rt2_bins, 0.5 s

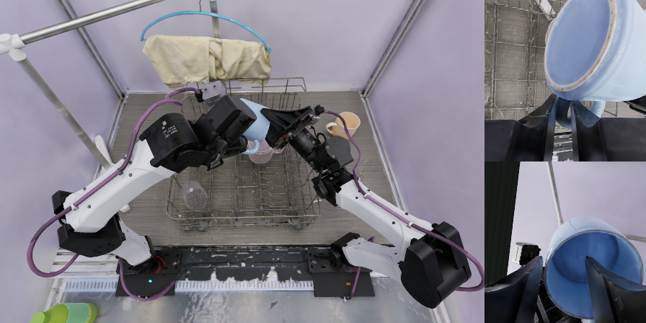R 291 -57 375, 69 66 30, 16 26 -95, 50. L 239 14 346, 75 -19 -63, 5 -93 35, 17. Camera -112 -6 856, 50 1 -87, -1 -100 -1

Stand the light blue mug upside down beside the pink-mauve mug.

0 128 128 128 128 127 128 255 128 128 128 128 128 129 255
